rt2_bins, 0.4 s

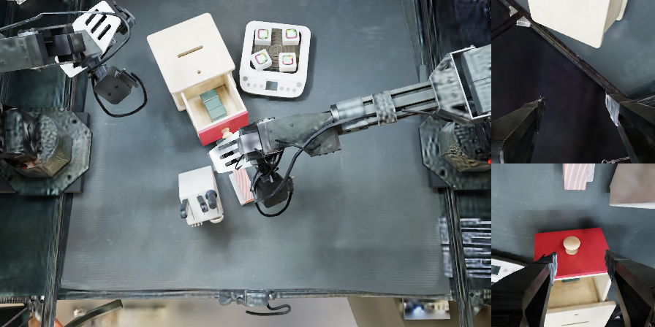R -29 36 130, 19 24 -95, -43 89 14, 42. L 164 247 248, 57 -31 -76, -36 73 -58, 52. Camera -282 14 964, 26 1 -97, -1 -100 -1

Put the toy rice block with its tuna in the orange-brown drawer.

0 102 115 106 136 131 128 91 128 128 128 128 128 128 49
